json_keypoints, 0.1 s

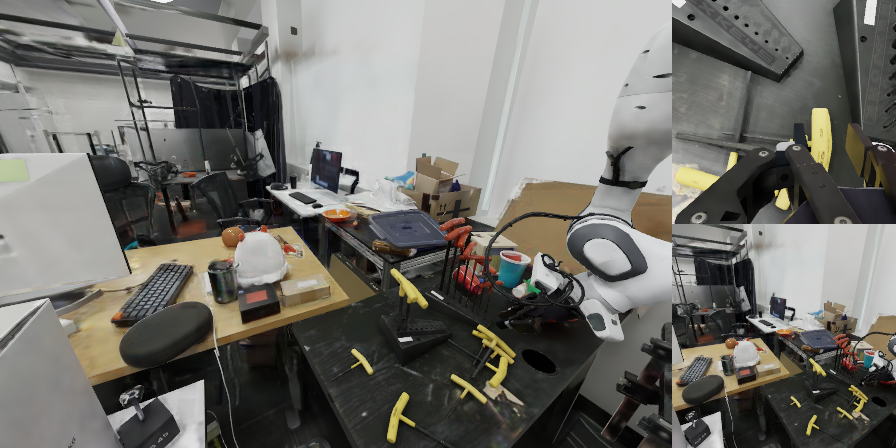R 430 -143 102, 65 7 -76, 17 -98 5, 35. Camera 329 530 569, 71 -61 -36, -65 -76 1
{"arm": {"points": [352.8, -151.3, 193.5, 425.6, -115.8, 100.8, 435.0, -169.9, 103.7]}}

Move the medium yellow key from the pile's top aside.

{"arm": {"points": [347.1, -156.8, 176.3, 417.3, -124.6, 80.5, 425.4, -179.0, 83.9]}}
